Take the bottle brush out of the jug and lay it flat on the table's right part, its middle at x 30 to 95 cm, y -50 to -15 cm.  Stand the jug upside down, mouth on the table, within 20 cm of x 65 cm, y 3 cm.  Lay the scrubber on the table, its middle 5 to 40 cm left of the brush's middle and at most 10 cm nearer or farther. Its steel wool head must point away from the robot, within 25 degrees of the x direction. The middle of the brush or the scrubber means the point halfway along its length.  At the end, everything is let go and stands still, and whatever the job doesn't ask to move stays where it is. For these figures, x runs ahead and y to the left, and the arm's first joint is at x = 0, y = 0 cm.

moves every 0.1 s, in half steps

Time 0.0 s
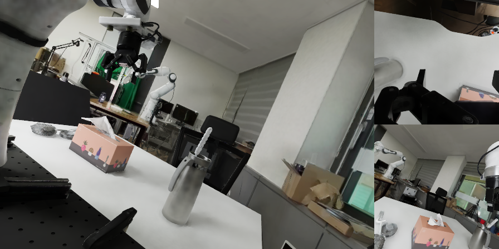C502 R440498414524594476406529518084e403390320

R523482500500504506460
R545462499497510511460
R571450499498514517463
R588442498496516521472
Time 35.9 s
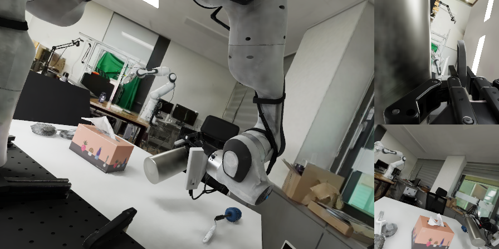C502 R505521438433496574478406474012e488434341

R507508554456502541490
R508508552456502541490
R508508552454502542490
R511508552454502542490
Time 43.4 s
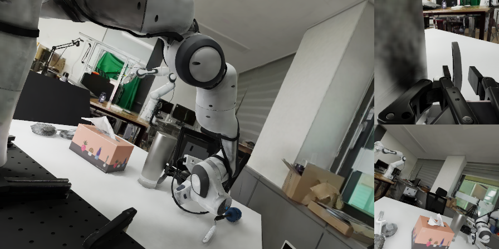C502 R504563477438509578579509561028e488466370

R498506496
R498506496
R498506496
R497506497
R497506497
R499506499
R499506499
R500504500
hold
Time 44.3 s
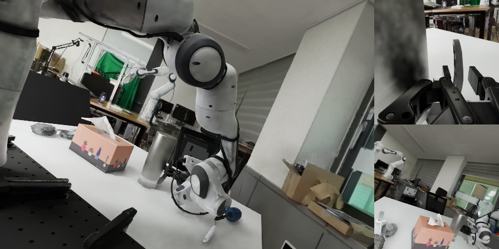C502 R504563477438509578579510561028e488466370

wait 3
R507498493
R515496484
R526492470
R536486460
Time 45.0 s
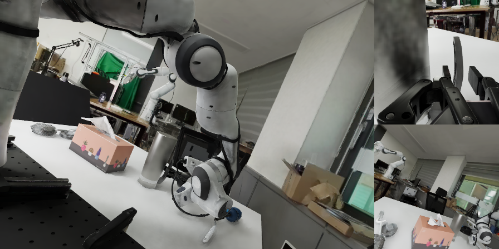C502 R505564475438509578579509561028e488466369

R547478445
R555470434
R550470440
R540438444496490493540
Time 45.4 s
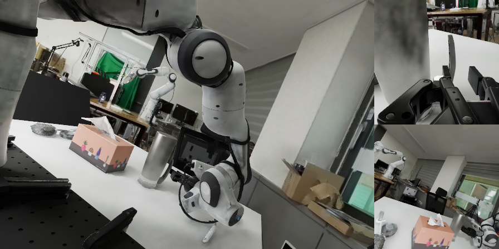C502 R513561466439508579579508561029e490464365

R527408451491482489540
R508372466487472485540
R495348476481468482540
R483336483478466479537
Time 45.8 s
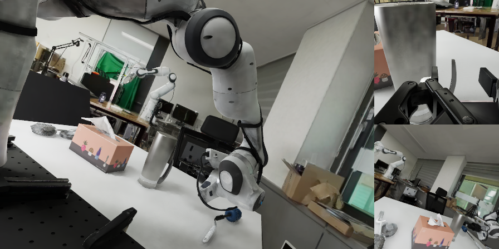C502 R516544461430513570571504570059e489455363

R474338484476464479529
R463344484477464478521
R459350482477464478513
R444360483478462476505
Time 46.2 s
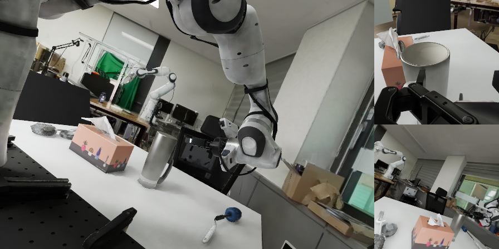C502 R512520460420526554557503582084e484439365

R433366486478460474500
R414384492481458471500
R400398498482458469500
R395426502484462471500
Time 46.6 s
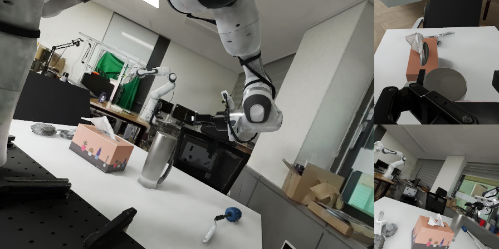C502 R501502459414540533537503593084e475427368

R394448504487466473500
R398462502490470476500
R428478497494480483500
R428486497495482485500
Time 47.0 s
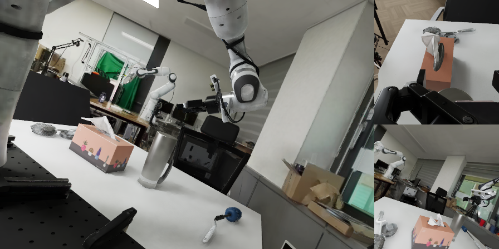C502 R487496461415550518523504597084e467419371

R424492499497482483500
R411496503500478480500
R428498506501484482500
R422500511502484480500
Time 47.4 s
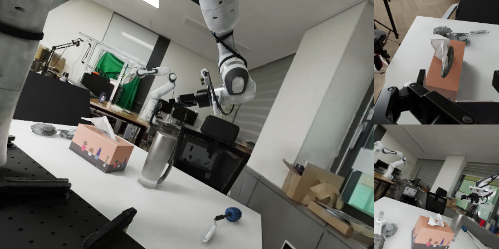C502 R476496462416554508513505599084e461415372

R420500512502482477500
R411502512502480477500
R431502508502484480500
R425502509504484479500
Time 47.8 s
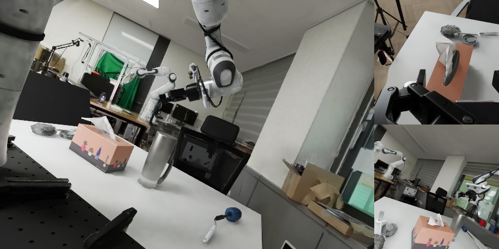C502 R465495464419559500503505600084e455411373

R422502509504482479500
R414504509505480477500
R431502508505484480500
R428502509505482480500
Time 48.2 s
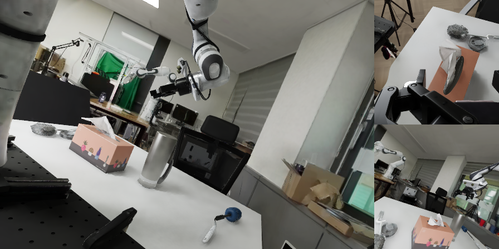C502 R454496465423563493495505600084e450408374

R424502507505482480500
R415504510507480479500
R432504510507484481500
R428502509508484480500
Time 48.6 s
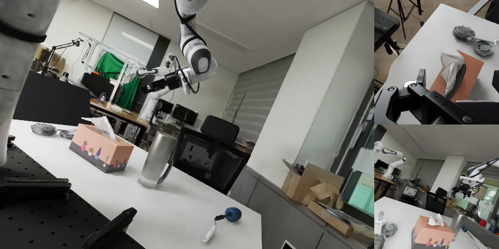C502 R442496467428568486484504599084e445406375

R425502509508482480500
R415502510508480477500
R434500508507484481500
R428500509508484480500
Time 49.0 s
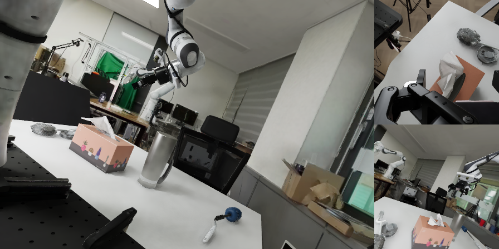C502 R431496468434572481475503597084e440404375

R425500509508484480500
R415502510509482479500
R432500510508488483500
R429500510508488483500
